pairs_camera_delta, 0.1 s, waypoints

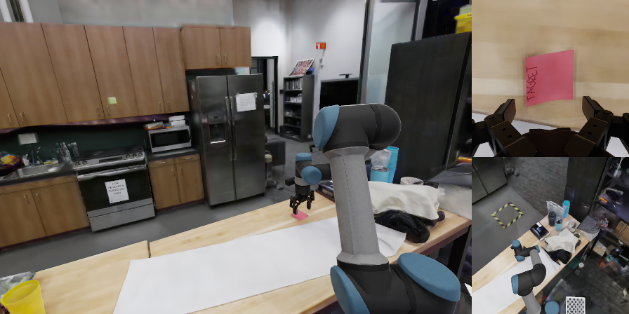R 340 275 1169, 6 95 30, 87 -20 45, 85. Camera 677, -6 -95 -30

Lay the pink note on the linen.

position x=-6 y=+4 z=+17 rotation rx=-0.1 ry=-0.2 rz=+0.1
